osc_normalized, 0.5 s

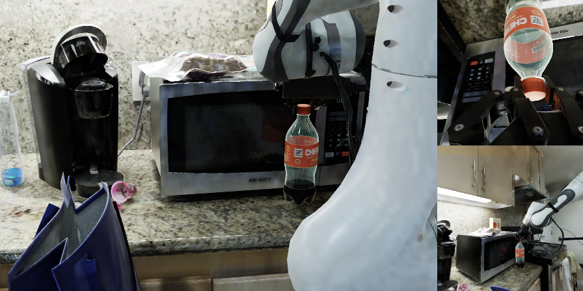R 634 -191 233, 53 -21 -82, 36 93 -1, 30. Camera -431 351 536, 90 -30 -31, -31 -95 1

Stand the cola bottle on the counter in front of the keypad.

[-0.125, -0.298, 0.004, -0.006, 0.004, -0.356, 0.99]
